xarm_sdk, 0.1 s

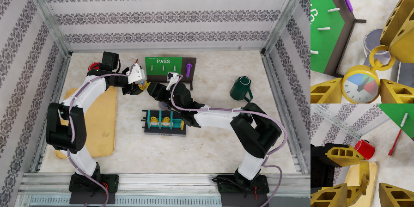R 361 61 190, 70 68 -22, 29 -56 -78, 34. L 388 110 174, 30 -71 -63, -95 -21 -22, 40. Camera -185 17 963, 51 3 -86, 1 -100 -3
right.set_servo_cartesian([360.9, 61.0, 190.2, -106.1, -35.9, -36.4])
right.set_gripper_position(311)
left.set_servo_cartesian([388.4, 110.4, 174.5, -161.0, -48.0, -91.7])
left.set_gripper_position(361)

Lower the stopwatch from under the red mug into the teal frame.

right.set_servo_cartesian([366.7, 64.8, 188.4, -106.0, -36.2, -36.5])
right.set_gripper_position(304)
left.set_servo_cartesian([388.4, 110.5, 174.5, -161.0, -48.0, -91.7])
left.set_gripper_position(256)
